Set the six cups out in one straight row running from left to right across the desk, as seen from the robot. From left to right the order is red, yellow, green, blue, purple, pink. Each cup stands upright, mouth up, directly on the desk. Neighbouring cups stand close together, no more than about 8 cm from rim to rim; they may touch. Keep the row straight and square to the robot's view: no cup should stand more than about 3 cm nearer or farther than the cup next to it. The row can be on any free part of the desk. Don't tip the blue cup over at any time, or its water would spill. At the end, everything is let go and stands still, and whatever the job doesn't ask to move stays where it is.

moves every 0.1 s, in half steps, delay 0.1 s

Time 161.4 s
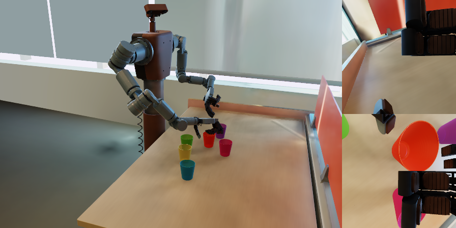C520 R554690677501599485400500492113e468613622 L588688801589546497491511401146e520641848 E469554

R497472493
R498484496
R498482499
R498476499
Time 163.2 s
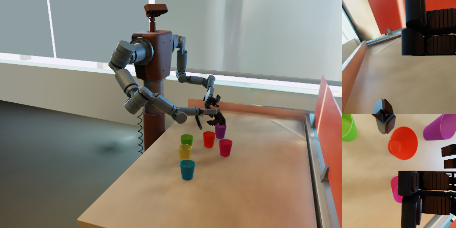C520 R557675672500599486400499499113e464607614 L588688801589546497491511401146e520641848 E469554

R561508423502538501500e514510518
R557508418502538501500e514508518
R546508420500536500500e514508518
R532508432500528500500e509506514
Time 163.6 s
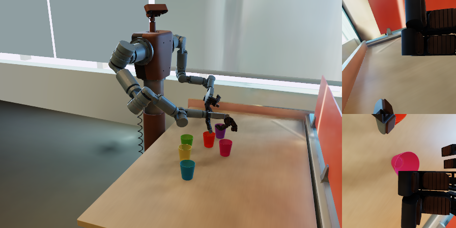C520 R570676655496599486403500526113e467609617 L588688801589546497491511401146e520641848 E469554

R518506458499518502500e506504509
R506502485499506502500e502502504
hold
hold
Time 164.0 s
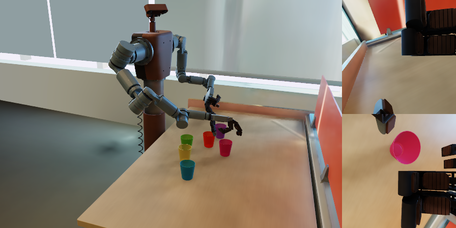C520 R573677648494599486407500536113e468610619 L588688801589546497491511401146e520641848 E469554

hold
hold
R497512500
R494524501
R494526501
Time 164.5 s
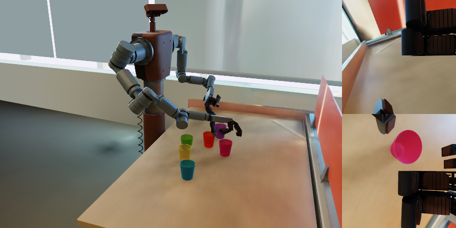C520 R573679647494599486407499536113e468610619 L588688801589546497491511401146e520641848 E469554

R497522500
R500522500
R500522500
R498522499
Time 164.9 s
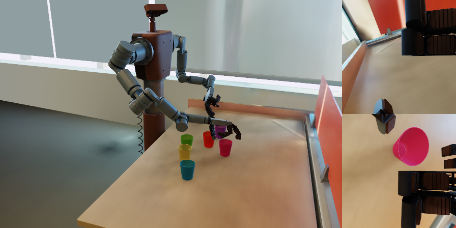C520 R572683647494599487407499536113e469612622 L588688801589546497491511401146e520641848 E469554

R500522500
R500522500
R502524501
R504526501
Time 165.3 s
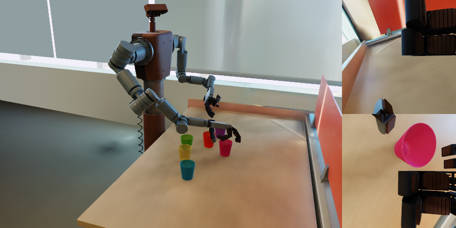C520 R572688647494599487407499536113e471613625 L588688801589546497491511401146e520641848 E469554

R506526502
R504524501
R503514500
R502504501498500499460
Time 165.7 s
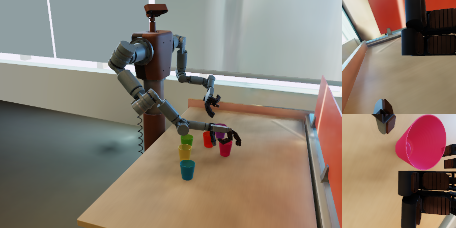C520 R573693647494599486407499536113e473615630 L588688801589546497491511401146e520641848 E469554

R502500501500500500460
R499502502500500500460
R500500500500500500465
R500500500500500500481
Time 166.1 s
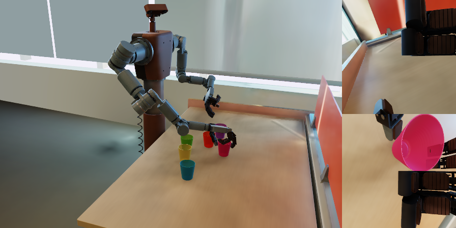C520 R573693648494599486407500536066e473616630 L588688801589546497491511401146e520641848 E469554

R500500500500500500481
R500500500500500500481
R500488500
R500476500
R500472500
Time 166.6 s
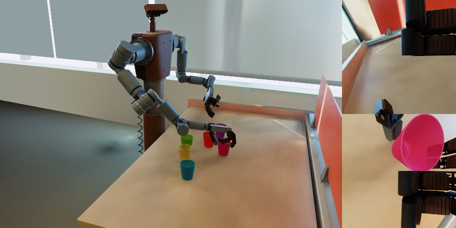C520 R573693648494599486407500536065e472616630 L588688801589546497491511401146e520641848 E469554

R500472500
R500472500
R500472500
R500472500
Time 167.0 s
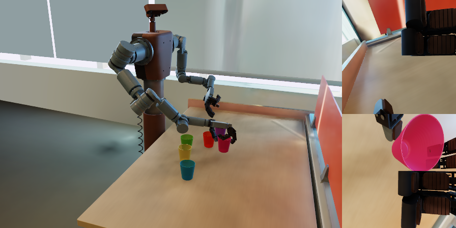C520 R573686648494599486407500536065e471613625 L588688801589546497491511401146e520641848 E469554

R500484500
R500494500
hold
hold
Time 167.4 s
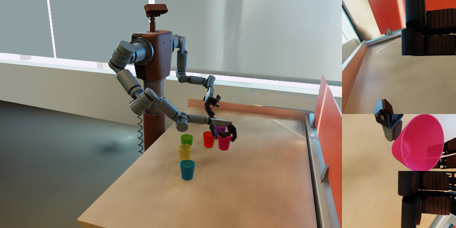C520 R573683648494599486407500536065e470612622 L588688801589546497491511401146e520641848 E469554

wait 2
R499502492500502500490e498502499
R497504473503508500490e495500496
R495506449504516501490e491498491
R489508423503524502490e488498486
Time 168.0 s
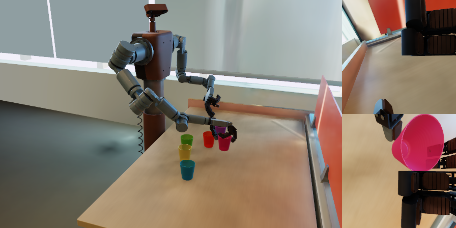C520 R573683644493599488408499540065e469612621 L588688801589546497491511401146e520641848 E469554

R482508398504530501490e482496480
R473510377506536502490e479494478
R463512357505542504490e476494475
R450512341504548501490e474494474
